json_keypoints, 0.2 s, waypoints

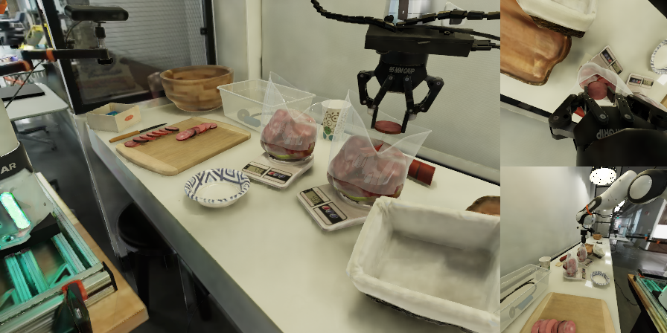R 577 -420 193, -3 3 -100, -39 92 3, 50. Camera 1 -667 416, 59 66 -47, 73 -68 -3
{"arm": {"points": [580.9, -422.7, 313.0, 591.0, -451.9, 191.9, 563.6, -387.6, 194.3]}}

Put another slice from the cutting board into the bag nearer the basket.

{"arm": {"points": [579.7, -422.5, 321.7, 594.5, -460.3, 201.7, 563.4, -385.2, 201.8]}}
